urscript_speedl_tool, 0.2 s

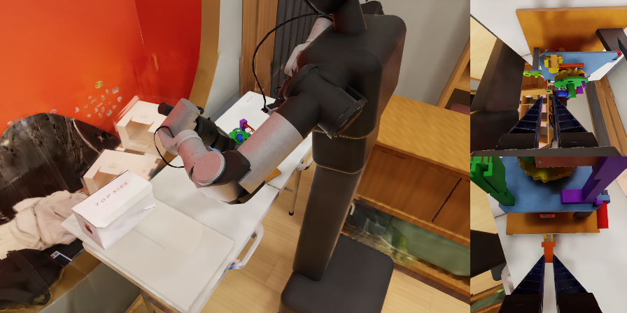R 148 861 1046, -39 86 -32, -62 1 79, 18. L 4 744 856, 56 71 43, -61 0 79, 24. Camera 942, 0 68 73, 100 0 0

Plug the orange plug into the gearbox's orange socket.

speedl(in_tool([0.052, -0.005, 0.015, 0.00, 0.00, 0.00]), a=5) # right
rq_move(255) # right
speedl(in_tool([0.000, 0.000, 0.000, 0.00, 0.00, 0.00]), a=5) # left
rq_move(195) # left
